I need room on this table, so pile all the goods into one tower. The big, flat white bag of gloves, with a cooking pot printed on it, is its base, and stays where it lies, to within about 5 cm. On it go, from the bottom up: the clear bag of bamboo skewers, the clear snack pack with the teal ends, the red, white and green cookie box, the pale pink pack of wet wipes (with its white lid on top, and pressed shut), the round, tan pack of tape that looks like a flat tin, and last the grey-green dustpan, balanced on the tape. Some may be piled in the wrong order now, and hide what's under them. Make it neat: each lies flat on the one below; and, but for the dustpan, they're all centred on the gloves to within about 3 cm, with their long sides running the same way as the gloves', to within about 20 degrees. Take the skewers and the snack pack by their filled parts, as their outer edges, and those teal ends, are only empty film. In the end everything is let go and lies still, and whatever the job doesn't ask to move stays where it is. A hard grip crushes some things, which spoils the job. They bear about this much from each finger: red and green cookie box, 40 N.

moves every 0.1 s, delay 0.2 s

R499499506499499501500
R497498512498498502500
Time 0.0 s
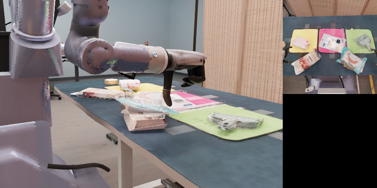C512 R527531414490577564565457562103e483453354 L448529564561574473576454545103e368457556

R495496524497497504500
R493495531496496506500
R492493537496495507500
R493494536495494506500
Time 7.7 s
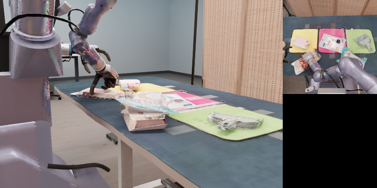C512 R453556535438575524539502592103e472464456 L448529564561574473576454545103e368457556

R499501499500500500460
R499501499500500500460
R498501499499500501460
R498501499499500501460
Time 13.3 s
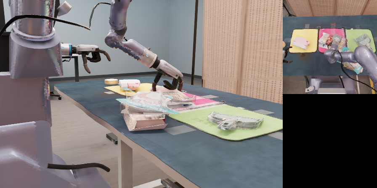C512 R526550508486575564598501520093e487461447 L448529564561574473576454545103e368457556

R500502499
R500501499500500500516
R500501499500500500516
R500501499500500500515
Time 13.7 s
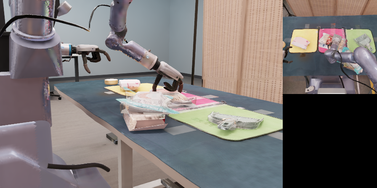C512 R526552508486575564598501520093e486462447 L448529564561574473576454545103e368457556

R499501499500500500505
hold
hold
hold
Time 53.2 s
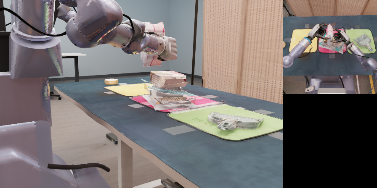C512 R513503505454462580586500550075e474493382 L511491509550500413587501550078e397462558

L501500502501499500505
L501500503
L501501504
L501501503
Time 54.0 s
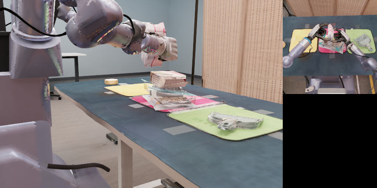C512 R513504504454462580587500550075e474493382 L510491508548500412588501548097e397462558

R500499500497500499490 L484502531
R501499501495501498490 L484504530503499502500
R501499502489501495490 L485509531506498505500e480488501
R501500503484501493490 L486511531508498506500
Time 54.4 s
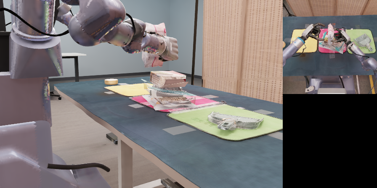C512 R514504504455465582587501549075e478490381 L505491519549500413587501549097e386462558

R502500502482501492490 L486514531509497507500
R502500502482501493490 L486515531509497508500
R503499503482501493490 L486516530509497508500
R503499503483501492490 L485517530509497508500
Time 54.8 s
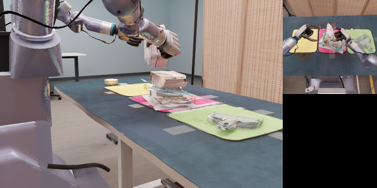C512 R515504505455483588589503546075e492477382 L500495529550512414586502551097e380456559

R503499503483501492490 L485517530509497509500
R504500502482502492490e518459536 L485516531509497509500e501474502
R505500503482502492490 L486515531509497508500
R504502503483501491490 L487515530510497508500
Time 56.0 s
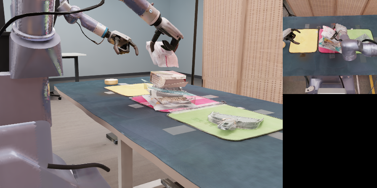C512 R521510506470563571594506534075e504441425 L482515566546560435577509563097e383432560

R506510503483503492490 L487514530510496508500
R507510503483503492490 L487514530509497507500
R507510502483503492490 L487514531509497507500
R506510502484502492490 L487515530509497508500
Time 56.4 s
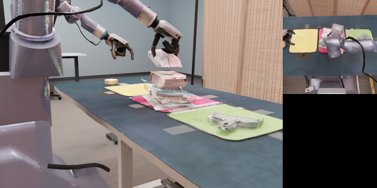C512 R523514507478580556595504531075e498440438 L477521576542572444574509567097e387429560

R505511502488502494490 L488515529509497508500
R504512502491502495490 L488514529509497508500
R503512501495501496490 L487515528509497507500
R502512501498500498490 L487515529509497507500
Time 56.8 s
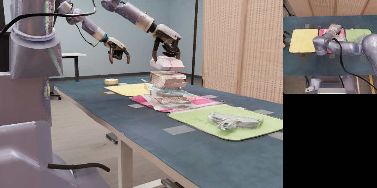C512 R525519508487592538596502528075e488443451 L471527588535583456570508571097e392428560

R504508500 L487515529509496508500
R504504500 L488514529509496508500
R504501499 L488515528508497507500
R503500499 L487516529509497507500
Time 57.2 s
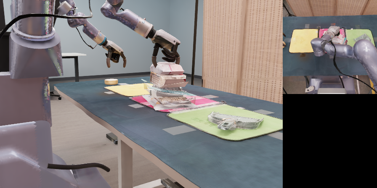C512 R525524508489594534596501527075e483448454 L465533601525592470566506575097e400430560

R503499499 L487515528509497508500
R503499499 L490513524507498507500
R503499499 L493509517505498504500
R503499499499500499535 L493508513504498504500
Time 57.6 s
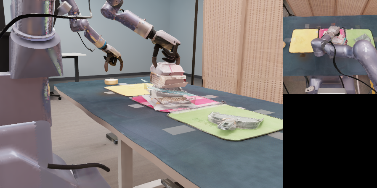C512 R525525508490594534596501527075e483448454 L459539613516597482562504578097e406435559

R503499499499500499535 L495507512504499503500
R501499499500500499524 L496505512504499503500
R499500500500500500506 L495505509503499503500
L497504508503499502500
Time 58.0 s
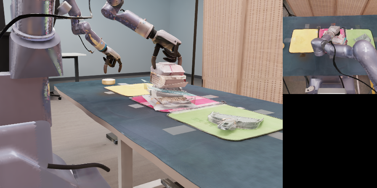C512 R526524508491594533596500527095e483448454 L457542618511599488561503579097e409438559

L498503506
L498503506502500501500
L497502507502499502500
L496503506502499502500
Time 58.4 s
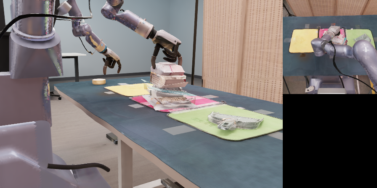C512 R526524508491594533596500527097e483448454 L456544621509599492560501580097e411441558

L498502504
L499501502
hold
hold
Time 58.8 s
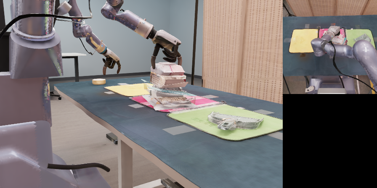C512 R526524508491594533596500527097e483448454 L455545623507600493559501580097e412442558

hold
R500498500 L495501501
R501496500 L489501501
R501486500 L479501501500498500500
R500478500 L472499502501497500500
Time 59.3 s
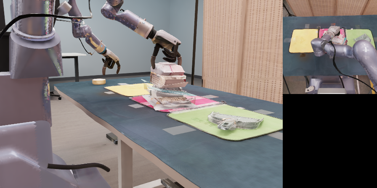C512 R526524508490594533596500527097e483448454 L453545623507600494559501580097e411442558

R502472498 L469500502501497500500
R502472495 L469501502501497500500
R506483484502502500500 L476506502
R509494474503504500500 L482512502500498499500
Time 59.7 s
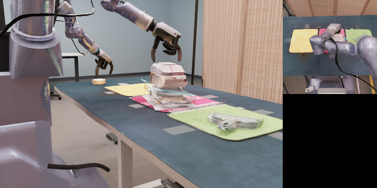C512 R526516508490594533596501527097e486443452 L442546623506600494557501582097e405442560

R513500466502504500500 L492517500
R514501465502504499500 L497520499
R514502463501504499500 L501517499
R513503463501504500500 L501515500
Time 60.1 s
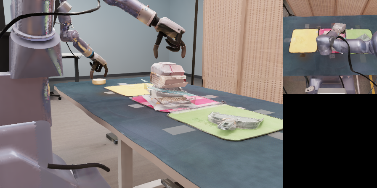C512 R528513500491592537597500523097e492439446 L436550624507600495555501584097e402445561

R514503464502504500500 L501510500
R514504464502504499500 L501507499
R513505464502504499500 L500503499
R513505464502504500500
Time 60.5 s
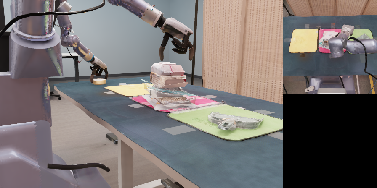C512 R533515485493591542599500517097e500439435 L436556624507600495555501584097e402451560

R513505464502504500500 L500500500500500500460
R513506465502504500500 L501500500500500500460
R512507465502504500500 L501500500500500500460
R512506464502504500500 L500500500500500500460
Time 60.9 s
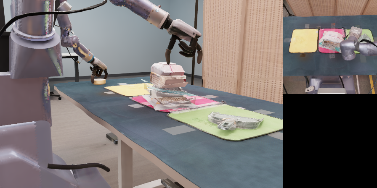C512 R537517474495589545599499512097e504439425 L436557623507600495555501584082e402452560

R512506464502504500500 L500500500500500500460
R512506465502504500500e505504467 L501500500500500500460
R511506465502503500500e503504466
R511506465503504500500 L500500500
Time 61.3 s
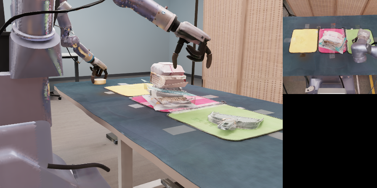C512 R542519459498587549600499506097e507439412 L436557623507600494555501584077e402452560

R511506465503504500500 L500497500
R511507464502504500500 L500494500
R511507464502504500500 L501485501
R511507464502504500500 L501479502
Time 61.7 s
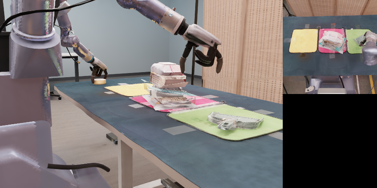C512 R546522448500585553600499501097e508440401 L436557623507600494555501584077e402451560

R510506466502503500500 L501480503
R509505470501503500500 L500487503
R506504477501502500500 L499492501
R505503481501502500500 L499496501
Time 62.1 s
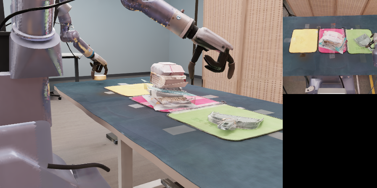C512 R551524433503582556600500495097e506439388 L436551623507600494555501584077e402445561

R504503483 L499498502
R504503485501502500500 L499499501
R504502488
R504501489
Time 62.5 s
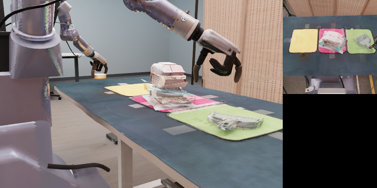C512 R552526427504581558600500493097e504438383 L436549623507600494555501584077e401444561

R503501491 L499499502
R503501491500501500500
R503501491
R503501491
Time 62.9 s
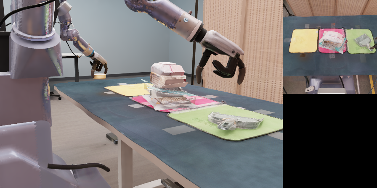C512 R553526424505581559600500492097e503437380 L436549623507600494555501584077e401443561

R502501493
R501500495
R501499497
R501500498
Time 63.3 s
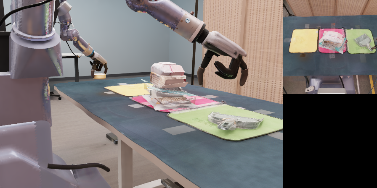C512 R554527421505581559600500491097e503437379 L436549623507600494555501584077e401443561

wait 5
L503498495
L507496491
L514493483500502500490
L518490477
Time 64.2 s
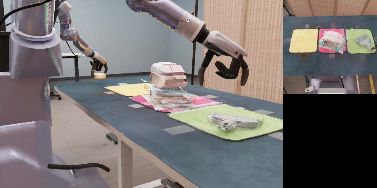C512 R554527421505581559600500491097e503437379 L437549622507600494555501584077e402442561

L521489474500503499490
L522488475
L521488475500502500490
L522488474500502500490
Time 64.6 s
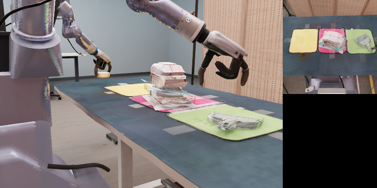C512 R554527421505581558600500491097e503437379 L444545613507600494558501582077e406438559

L521488474500503500490
L521489474
L521488474500502499490
L522488473500502499490
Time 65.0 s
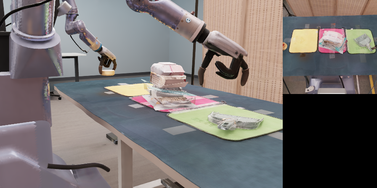C512 R554527421505581558600500491097e503437379 L452541602506600494561502579077e412433557

L522488473500503500490
L523489472
L523489473500502499490
L523489472500503499490
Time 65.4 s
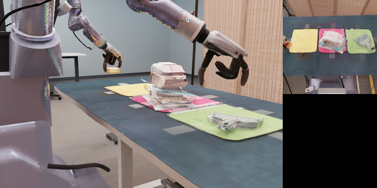C512 R554527421505581559600500491097e503437379 L460536592505600494563501577077e418429554

L521489471500503500490
L522489471500503500490
L522490471
L522490471499503500490
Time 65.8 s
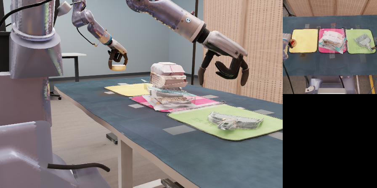C512 R554527421505581558600500491097e503437379 L469531581506600494566501575077e424426550

L521490471499503500490
L521490471500503499490
L521490471
L521490470499503500490
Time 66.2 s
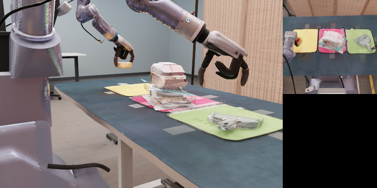C512 R554527421505581558600500491097e503437379 L476528572505600494569501573077e429423545

L521490471499503500490
L522490471499503500490
L521490471
L521490471500503500490
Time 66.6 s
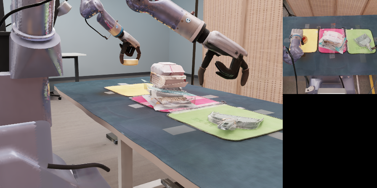C512 R554527421505581558600500491097e503437379 L484523561506600493571500570077e434420540

L521490470500503500490
L521490470500503500490
L521490471
L521491471499503500490
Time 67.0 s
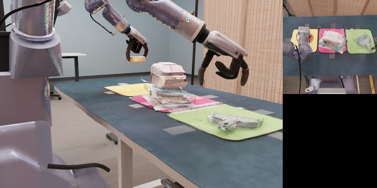C512 R554527421505581558600500491097e503437379 L493519550505600494574500568077e439418533

L521493470499503500490
L521494469499503500490
L520496468499503500490
L521496469499503500490
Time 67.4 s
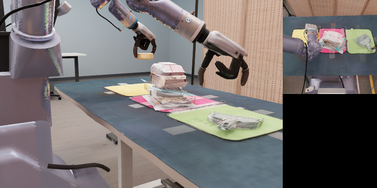C512 R554527421505581558600500491097e503437379 L502515540505600494576500565077e443417526

L520498469
L521498469499503500490
L520499469500503501490
L520499469500503501490
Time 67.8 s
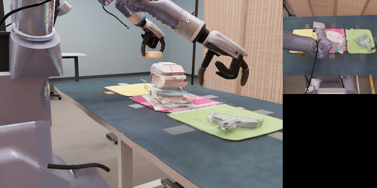C512 R554527421505581558600500491097e503437379 L511512527505600493579500562077e447419518

L512501478
L510501482499502500490
L511501483
L511500480
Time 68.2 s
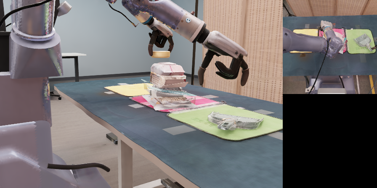C512 R554527421505581558600500491097e503437379 L518511518505600493580500559077e450421511

L508504483499502501490
L506506487
L505507489
L503505492
